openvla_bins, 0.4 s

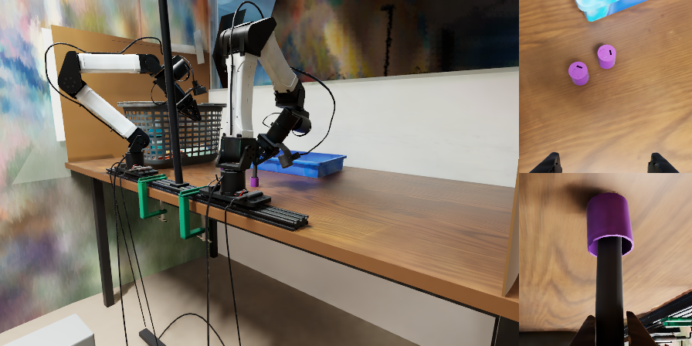R -8 -38 992, -56 75 36, -42 12 -90, 13. L -241 -210 1162, 58 69 44, 46 18 -87, 40. Camera 242, 0 -98 -20

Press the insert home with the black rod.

127 109 122 141 129 116 0 128 128 128 128 128 128 104
